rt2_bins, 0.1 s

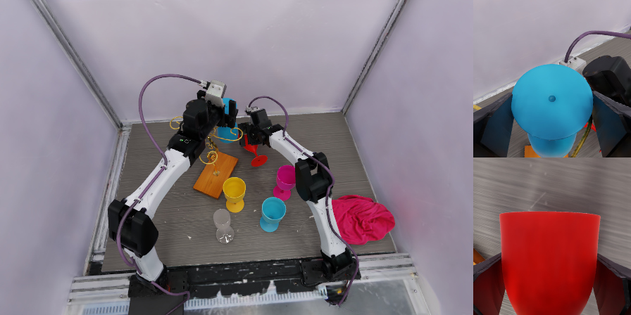R 562 -66 60, 60 30 -74, 25 -95 -17, 78. L 500 31 355, 87 -48 -13, -48 -88 1, 75. Camera -96 26 979, 53 -3 -85, -7 -100 -1

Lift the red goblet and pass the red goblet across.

0 132 123 136 129 126 127 83 128 128 128 128 128 128 96
